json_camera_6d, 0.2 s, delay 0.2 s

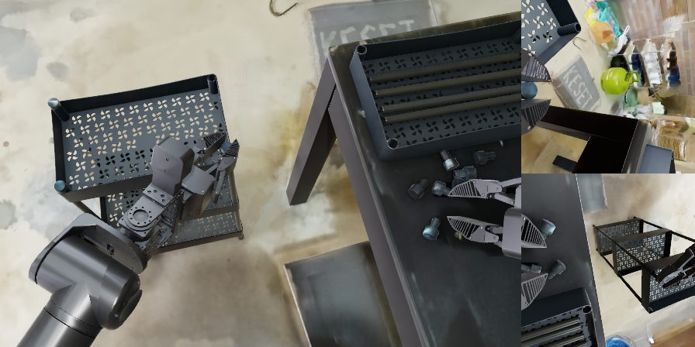R 272 46 669, -46 -6 89, 4 -100 -5, 27. L -59 -49 845, 48 -57 67, 85 49 -19, 19. Camera 1467, 0 -35 -94
{"right": {"position": [0.272, 0.046, 0.669], "rotation": [-0.887, -0.010, -0.462, 0.038, -0.998, -0.050], "gripper": 0.027}, "left": {"position": [-0.059, -0.049, 0.845], "rotation": [0.222, -0.656, -0.722, 0.850, 0.492, -0.186], "gripper": 0.019}}

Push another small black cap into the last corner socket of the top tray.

{"right": {"position": [0.270, 0.046, 0.677], "rotation": [-0.795, 0.465, -0.390, -0.520, -0.853, 0.042], "gripper": 0.026}, "left": {"position": [-0.059, -0.049, 0.845], "rotation": [0.222, -0.655, -0.722, 0.850, 0.493, -0.186], "gripper": 0.000}}
